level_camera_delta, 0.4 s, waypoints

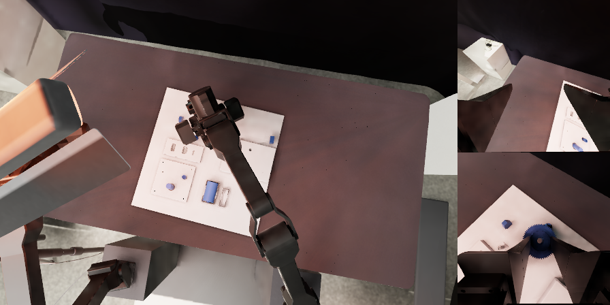R -74 902 269, -22 87 45, 90 0 44, 30. L -381 663 180, -13 63 77, 98 -2 18, 86. Camera 965, -1 98 18, 100 1 0

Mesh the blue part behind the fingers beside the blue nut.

R486506502501498499493 L500500500
